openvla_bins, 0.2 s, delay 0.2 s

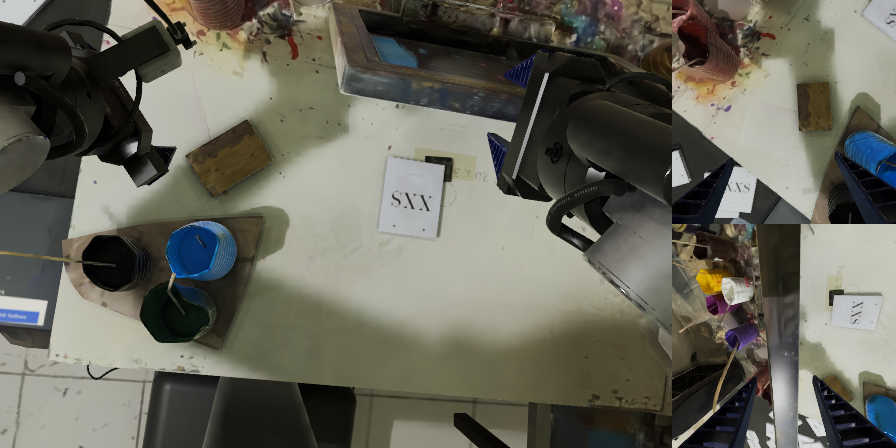R 165 -113 577, -6 -39 92, -18 91 37, 58. L -216 -128 669, 21 -19 96, 54 84 5, 101. Camera 873, 14 -4 -99

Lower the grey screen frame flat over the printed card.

126 136 132 127 128 129 140 128 128 128 128 128 128 252
